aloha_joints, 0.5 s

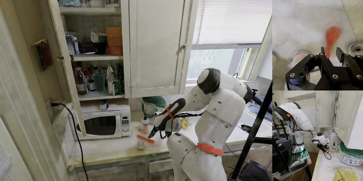R joints 63 -32 -118 -154 -23 178 -50, 370 -281 56, 43 10 -90, -20 98 1, 35. Camera -63 431 824, 58 -71 -41, -77 -63 0
[1.093, -0.550, -2.061, -2.682, -0.410, 3.105, -0.875, 0.40]

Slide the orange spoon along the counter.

[1.226, -0.589, -2.179, -2.663, -0.409, 3.177, -0.877, 0.39]
